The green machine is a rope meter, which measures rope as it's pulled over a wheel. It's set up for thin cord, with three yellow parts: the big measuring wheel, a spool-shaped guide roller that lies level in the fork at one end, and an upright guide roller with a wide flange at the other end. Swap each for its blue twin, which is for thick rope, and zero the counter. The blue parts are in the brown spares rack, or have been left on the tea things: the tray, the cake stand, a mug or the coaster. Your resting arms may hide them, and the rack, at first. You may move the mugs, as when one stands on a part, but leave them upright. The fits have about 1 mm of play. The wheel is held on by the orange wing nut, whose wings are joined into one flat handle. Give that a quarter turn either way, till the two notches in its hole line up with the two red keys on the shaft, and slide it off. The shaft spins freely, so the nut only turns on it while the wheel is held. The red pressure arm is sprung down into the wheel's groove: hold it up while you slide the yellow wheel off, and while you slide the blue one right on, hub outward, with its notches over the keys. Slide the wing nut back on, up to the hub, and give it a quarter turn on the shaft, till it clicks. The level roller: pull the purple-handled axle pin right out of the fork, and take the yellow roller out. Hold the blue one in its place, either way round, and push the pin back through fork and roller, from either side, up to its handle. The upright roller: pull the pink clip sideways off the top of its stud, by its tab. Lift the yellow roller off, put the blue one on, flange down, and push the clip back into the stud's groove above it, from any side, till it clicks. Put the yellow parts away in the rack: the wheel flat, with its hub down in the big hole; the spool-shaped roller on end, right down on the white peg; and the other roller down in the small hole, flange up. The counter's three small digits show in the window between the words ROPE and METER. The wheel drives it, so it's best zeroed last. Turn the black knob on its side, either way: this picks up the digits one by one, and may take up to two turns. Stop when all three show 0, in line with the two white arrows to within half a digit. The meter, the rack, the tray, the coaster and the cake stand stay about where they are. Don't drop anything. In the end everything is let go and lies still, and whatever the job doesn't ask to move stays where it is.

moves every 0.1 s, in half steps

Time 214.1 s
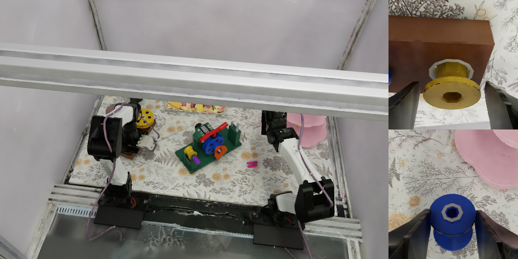C552 R574768466517554582598486489040 L422809467498600499467499406057

R453468465470462465490
R457472464471462462490 L500472500
R460472464474462462490 L500446500
R460472467475462461490 L501428504503490490500
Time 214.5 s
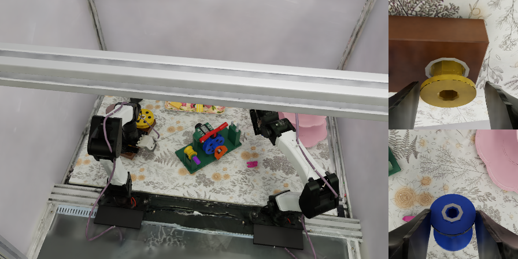C552 R563762462507562578595473513040 L422807467498600498467497406057

R461472469478460462490 L499416513509478481500
R462474470480460461490 L501428512512468472500
R462476470481460462490 L501444504510460466500
R463478472482460461490 L508458504510458461500
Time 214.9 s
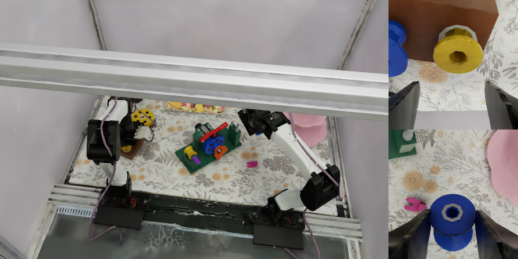C552 R554757459498568574585463536040 L421799469507600503480504402057

R462478473484460463490 L514460510512458458500
R462482473485458462490 L516458516514458458500
R463484475485458462490 L517456520516458457500
R463486475488458462490 L518456522519458457500
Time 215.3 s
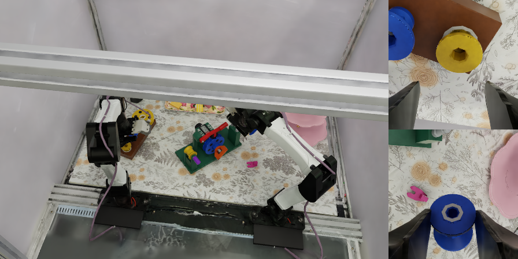C552 R544754455492573568569455557040 L421797469521597508501508400057

R461488476488456462490 L517458525521456456500
R461490476489456464490 L517460527521456456505
R459492477489454464490 L517462527521456456505
R459496477490454465490 L517468527521458456500
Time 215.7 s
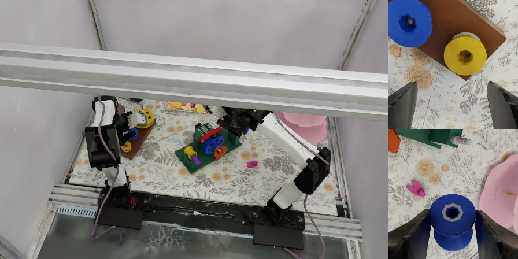C552 R535752453487577562548450572040 L422794470534592519524511404061

R457498477489452466490 L517472527521458456500
R454502476490452468490 L516478526521458456500
R452504477490450468490 L515478528521458456500
R451508476491450470490 L513478530523458457500
